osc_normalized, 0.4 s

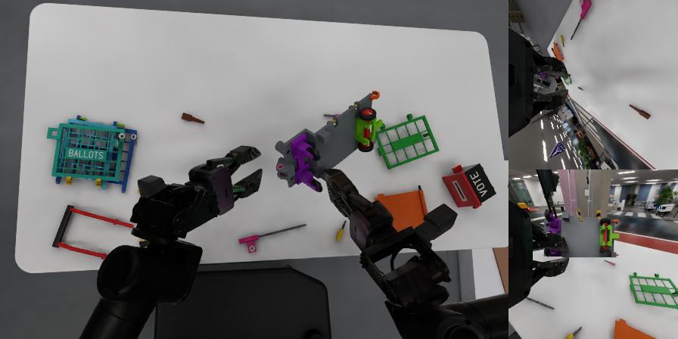R 396 -83 151, 73 27 -63, -56 -30 -77, 16. L 426 54 131, 43 -71 -56, 88 17 45, 32. Camera 300 194 843, 15 -18 -97, -3 -98 18

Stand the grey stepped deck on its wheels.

[0.145, -0.003, 0.029, 0.172, -0.405, 0.002, 1.00, 0.041, -0.032, 0.092, -0.070, -0.401, -0.232, 0.04]
